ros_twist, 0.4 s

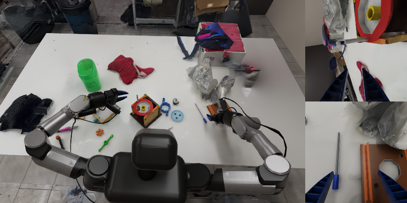R 440 -404 69, 63 23 -74, 34 -94 1, 83. L 483 169 186, 54 -73 -43, -27 33 -90, 27. Camera -130 -32 1051, 55 3 -83, 5 -100 0

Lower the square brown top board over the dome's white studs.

right_twist: {linear: {x: 0.007, y: -0.030, z: -0.006}, angular: {x: 0.02, y: -0.05, z: -0.02}}
right_gripper: {position: 0.084}
left_twist: {linear: {x: 0.000, y: 0.000, z: 0.000}, angular: {x: 0.00, y: 0.00, z: 0.00}}
left_gripper: {position: 0.027}
